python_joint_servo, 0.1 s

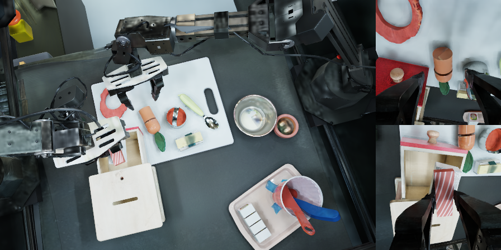R joints -7 -12 30 4 60 -106, 30 -142 162, -4 21 -98, -13 97 21, 24. L joints -16 41 -31 17 80 57, -88 -58 77, 29 -6 -96, -19 98 -12, 55. Camera 156 -8 769, -21 7 -97, 26 96 1
right.servo_j([-0.128, -0.202, 0.519, 0.078, 1.039, -1.843])
right.gripper.move(0.024)
left.servo_j([-0.287, 0.717, -0.535, 0.301, 1.389, 1.001])
left.gripper.move(0.055)

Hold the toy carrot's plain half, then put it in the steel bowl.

right.gripper.move(0.017)
left.servo_j([-0.261, 0.740, -0.501, 0.303, 1.346, 0.995])
left.gripper.move(0.056)
